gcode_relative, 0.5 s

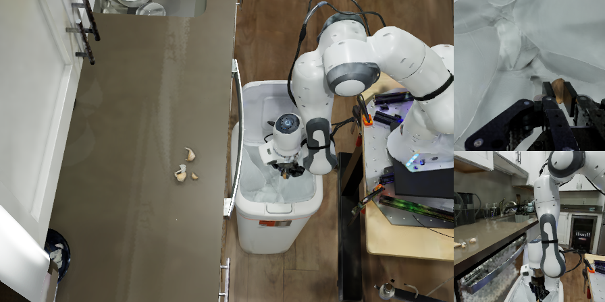R 369 36 -338, -9 0 -100, -91 42 8, 17. Camera 525 849 1403, 3 -45 -89, -100 -8 1

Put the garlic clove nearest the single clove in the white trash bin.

G91 G1 X-4.1 Y1.9 Z-22.3 A0.1 B0.4 C0.1 S0.0
